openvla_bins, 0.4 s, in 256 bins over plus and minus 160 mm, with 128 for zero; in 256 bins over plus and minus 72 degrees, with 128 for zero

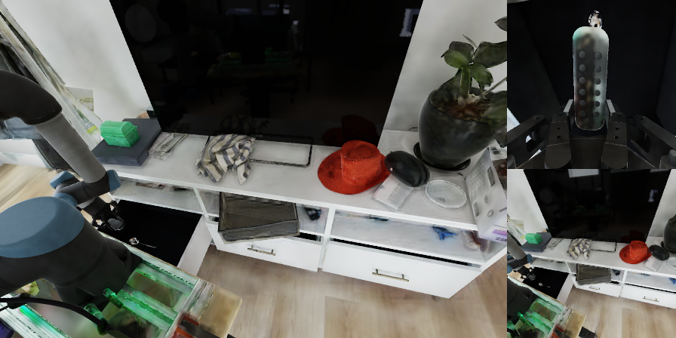R -612 242 1098, 42 71 57, 41 -71 58, 35. Camera 692, -10 -71 -70

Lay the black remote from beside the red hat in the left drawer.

127 160 138 128 128 128 0
